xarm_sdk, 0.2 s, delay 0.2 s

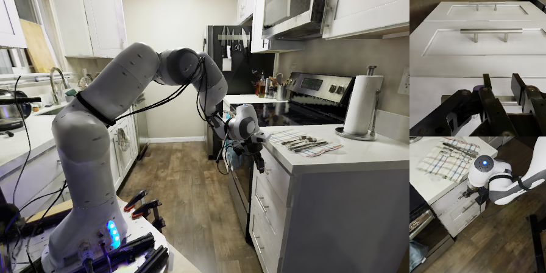R 713 -160 -151, 20 -21 -96, 69 72 -1, 30. Camera -134 -568 361, 68 64 -34, 68 -73 -1
arm.set_servo_cartesian([713.1, -159.6, -151.2, -179.2, 16.5, 136.3])
arm.set_gripper_position(293)

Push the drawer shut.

arm.set_servo_cartesian([721.2, -162.9, -152.3, -179.6, 16.7, 136.6])
arm.set_gripper_position(288)
